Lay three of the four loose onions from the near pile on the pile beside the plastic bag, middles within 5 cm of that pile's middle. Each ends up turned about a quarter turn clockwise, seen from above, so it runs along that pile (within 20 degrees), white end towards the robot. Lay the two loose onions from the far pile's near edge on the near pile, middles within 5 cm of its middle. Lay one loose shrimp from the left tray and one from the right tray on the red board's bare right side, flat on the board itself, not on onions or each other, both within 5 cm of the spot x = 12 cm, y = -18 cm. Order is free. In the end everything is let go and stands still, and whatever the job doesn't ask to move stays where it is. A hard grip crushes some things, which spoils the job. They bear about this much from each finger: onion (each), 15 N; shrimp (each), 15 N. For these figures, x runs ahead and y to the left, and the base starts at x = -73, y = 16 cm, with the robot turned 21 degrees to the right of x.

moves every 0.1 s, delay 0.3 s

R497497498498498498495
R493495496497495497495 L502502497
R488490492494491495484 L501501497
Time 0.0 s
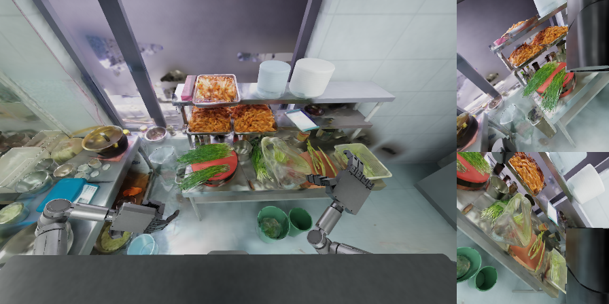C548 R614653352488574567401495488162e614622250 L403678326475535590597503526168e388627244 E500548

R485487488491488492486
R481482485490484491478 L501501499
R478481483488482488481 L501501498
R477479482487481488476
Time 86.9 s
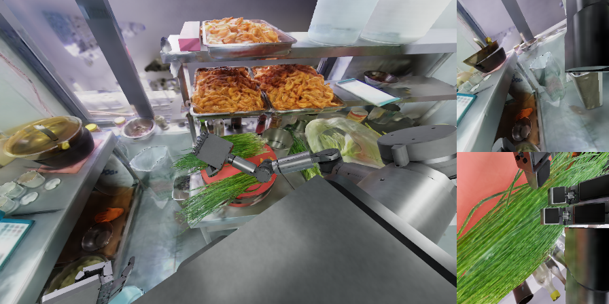C548 R474652372502591542531539413018e588605337 L369679259432536564569503572168e399627182 E468548

R507488482
R505495489
R501500498
hold
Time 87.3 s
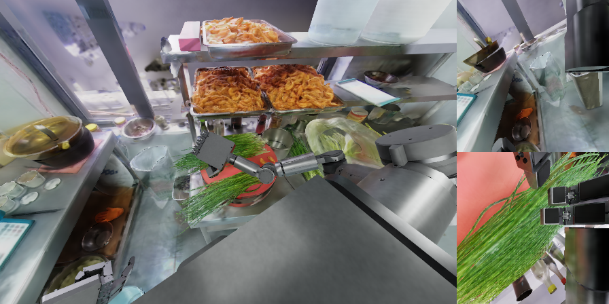C548 R476647367503591542531539413018e591606336 L369679259432536564569503572168e399627182 E468548

hold
hold
hold
R502497494
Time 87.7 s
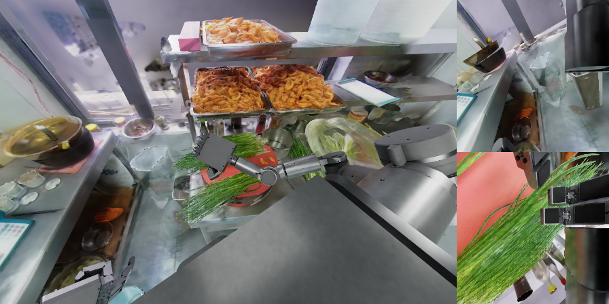C548 R477646365502591542531539413018e593607335 L369679259432536564569503572168e399627182 E468548

R504494489
R505491478497498499500
R505489469495498499500
R500493460492496498500
R495499453488494496500
R494501458489495497500
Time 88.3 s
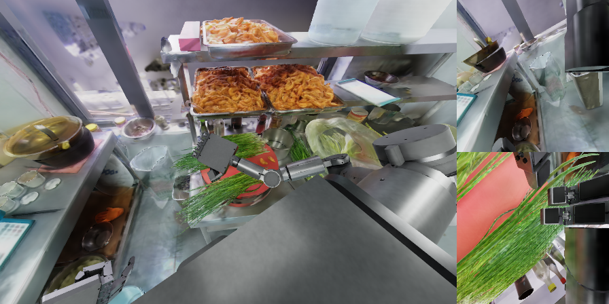C548 R479643358503592540533537413018e595608333 L369679259432536564569503572168e399627182 E468548

R495504463490496498500
R497508472493497498500
R499510480496498499500
R501513486
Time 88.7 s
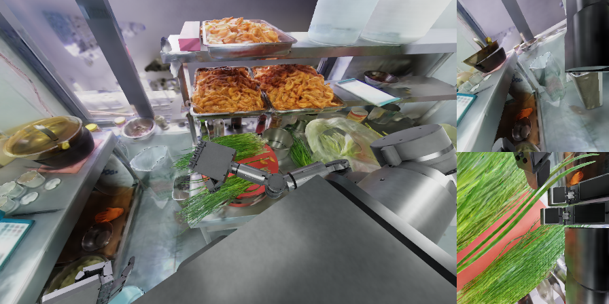C548 R478642341506596526540522411018e595611329 L369679259432536564569503572168e399627182 E468548

R502516489499499499500
R502515492
R502511495
R501506498
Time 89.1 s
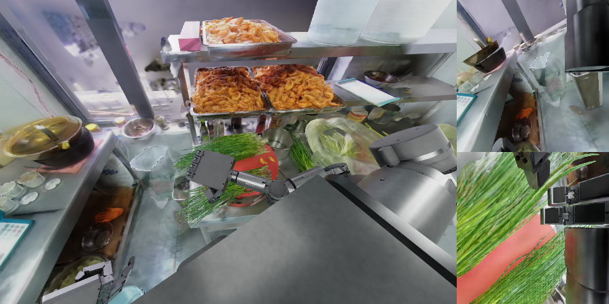C548 R478646333506598521542517411018e594613327 L369679259432536564569503572168e399627182 E468548

R500502500
hold
hold
R500500500499500500507
